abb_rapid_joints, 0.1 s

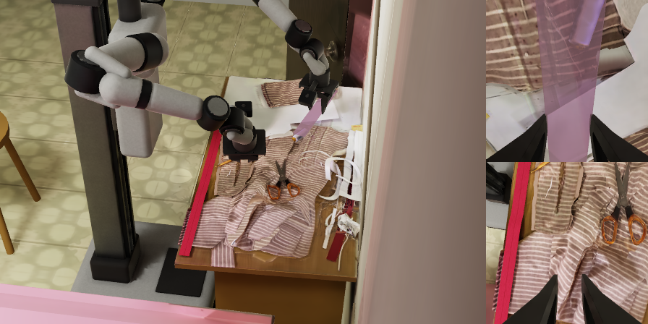R joints -34 113 -30 -133 32 -6 -68, 367 -263 186, -7 41 -91, 99 17 0, 20. L joints -68 42 -74 -91 -5 23 -68, 522 149 57, 0 -2 -100, -96 29 0, 36. Torso joints 529. Base. Camera 593 -1773 1453, -11 76 -64, 99 15 0
T_ROB_R: MoveAbsJ [-33.7,113.4,-30.2,-133.5,32.5,-5.7,-68.3], vmax, fine, tool0;
T_ROB_R: g_MoveTo 19.7;
T_ROB_L: MoveAbsJ [-68.2,41.7,-74.3,-91.4,-4.8,22.9,-68.1], vmax, fine, tool0;
T_ROB_L: g_MoveTo 36.2;
Set_torso [529.3];
Set_base [0.0,0.0,0.0];

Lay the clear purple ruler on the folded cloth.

T_ROB_R: g_MoveTo 20.0;
T_ROB_L: MoveAbsJ [-68.7,51.2,-75.1,-91.6,-9.7,1.9,-67.9], vmax, fine, tool0;
T_ROB_L: g_MoveTo 23.8;
